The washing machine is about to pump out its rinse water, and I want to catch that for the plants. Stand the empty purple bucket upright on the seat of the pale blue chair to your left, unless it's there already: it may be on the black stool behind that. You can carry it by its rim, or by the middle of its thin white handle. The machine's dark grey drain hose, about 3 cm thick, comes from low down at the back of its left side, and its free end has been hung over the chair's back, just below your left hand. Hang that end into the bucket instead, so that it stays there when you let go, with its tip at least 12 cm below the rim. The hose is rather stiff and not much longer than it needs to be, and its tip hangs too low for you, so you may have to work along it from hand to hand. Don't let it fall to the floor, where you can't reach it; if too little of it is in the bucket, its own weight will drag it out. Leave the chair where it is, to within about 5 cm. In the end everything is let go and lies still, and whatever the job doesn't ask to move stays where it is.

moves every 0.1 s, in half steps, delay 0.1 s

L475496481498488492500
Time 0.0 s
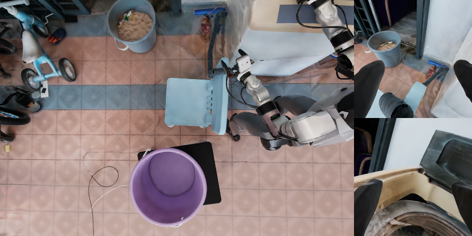C585 R595698396447485583582469547083e641704318 L541743334454536581588502548083e580714258

L452490465497476484500
L456486468497478488500
L452484465497476486500
L444484459497472484500
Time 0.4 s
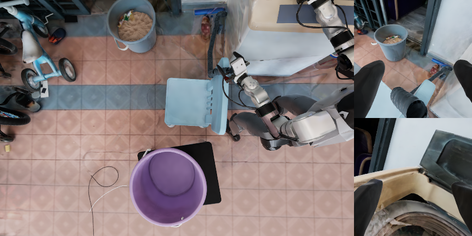C585 R595698396447485583582469547083e641704318 L535743329449541575582497557083e580714257

L454486464497476486500
L450484463497476486500
L444482459497472484500
L454484466497478488500
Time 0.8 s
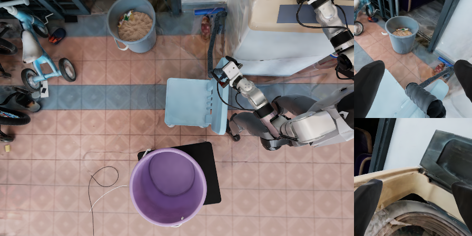C585 R595698396447485583582469547083e641704318 L527741323443549566572491569083e579714257

L456486458497476488500
L453484447497470486500
L448480433499464484500
L452482425499462482500
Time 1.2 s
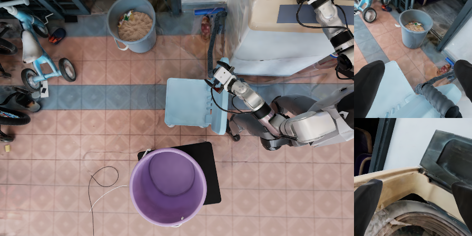C585 R595698396447485583582469547083e641704318 L519740315438556555558486580083e578714259

L460484428499466482500
L466486436499470484500
L473488447499476488500
L482490465500484494500
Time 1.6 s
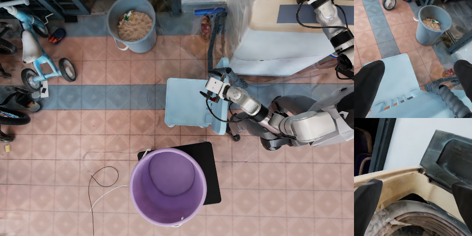C585 R595698396447485583582469547083e641704318 L513738304435563541540482590083e577714261

L484490473500488496500
L485490477500488496500
L483488477502488496500
L485488479500490498500
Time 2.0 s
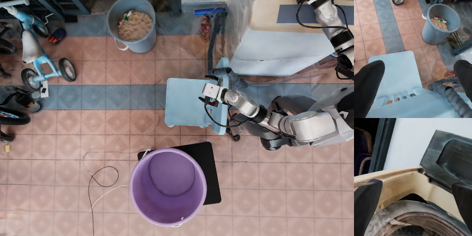C585 R595698396447485583582469547083e641704318 L511738299435567536531480593083e576714262

L485488481500492500500
L487488483500492500500
L487488485500492500500
L487488485500492500500
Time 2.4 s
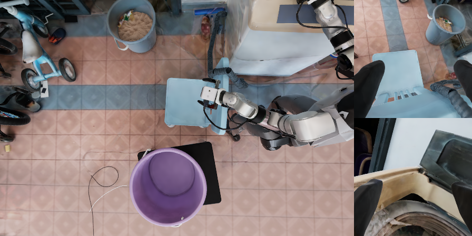C585 R595698396447485583582469547083e641704318 L509738295435568532525480595083e575714263

L489488489
L492488492
L492488498
L494490500
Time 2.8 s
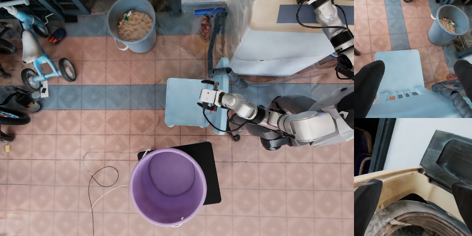C585 R595698396447485583582469547083e641704318 L509738294435569530522479595083e574713263

L494490500
L494490500
L496492500
L498494502
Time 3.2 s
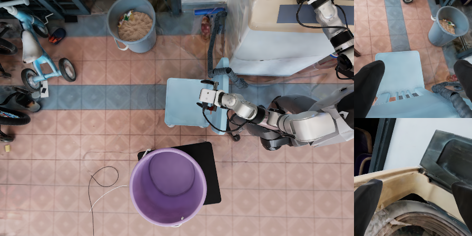C585 R595698396447485583582469547083e641704318 L508737293434569530522480595083e574713263

hold
hold
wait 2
L485492475502490502500
L471484448504480502500
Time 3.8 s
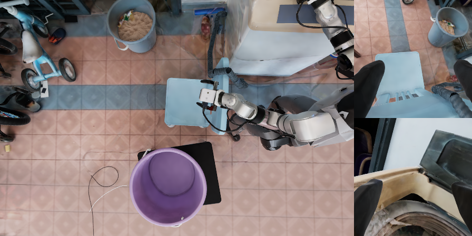C585 R595698396447485583582469547083e641704318 L508736293433568530522480595083e574713263

L464480434506472502500
L464480430506470502500
L462480426506470504500
L464480428506472504500
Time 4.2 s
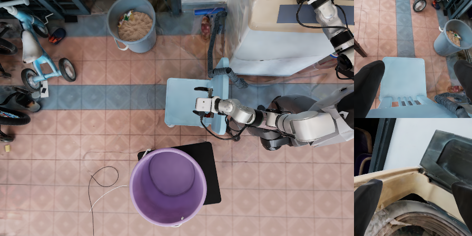C585 R595698396447485583582469547083e641704318 L502732284428566522508477597083e571713263

L466482426506470502500
L466482424506468502500
L468486428506470500500
L478494425506472498500
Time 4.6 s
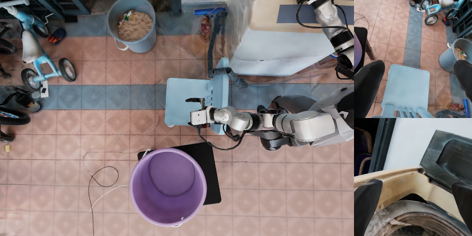C585 R595698396447485583582469547083e641704318 L495727271423562510491473596083e568712263

L484494421506470498500
L488494421506472498500
L491492418506472498500
L495494416506472498500
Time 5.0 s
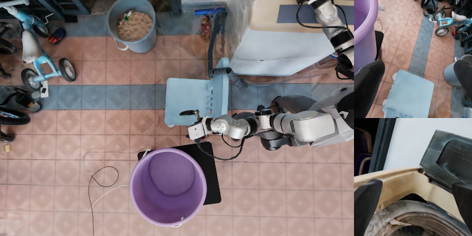C585 R595698396447485583582469547083e641704318 L491724258421561499475470592083e564710262

L497494416506470498500
L497494414508470500500
L499496414508470500500
L501498416508472498500
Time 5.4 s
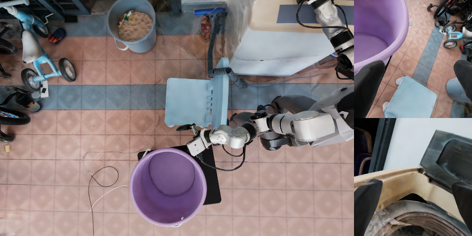C585 R595698396447485583582469547083e641704318 L490721244422561487460466585083e561709260

L511500415506472496500
L519500413506472498500
L524506419508474496500
L528506418508474498500
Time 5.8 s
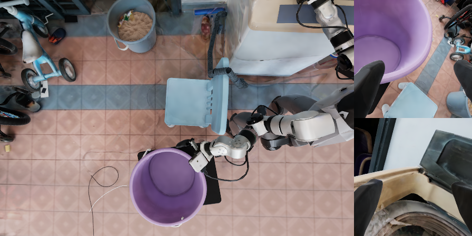C585 R595698396447485583582469547083e641704318 L491720229425561476446463576083e558708257

L532506420508474498500e502498468
L536508420508474496500
L536506424508474498500
L540508426508474498500
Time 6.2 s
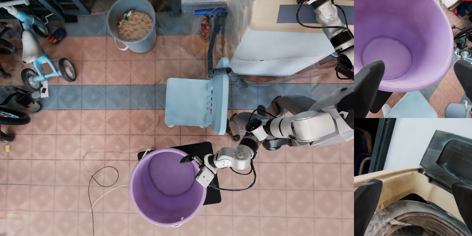C585 R595698396447485583582469547083e641704318 L497720216430563467434460564083e558707252

L544512427508474496500
L552510431508476496500
L559514437510476495500
L559514443510478495500
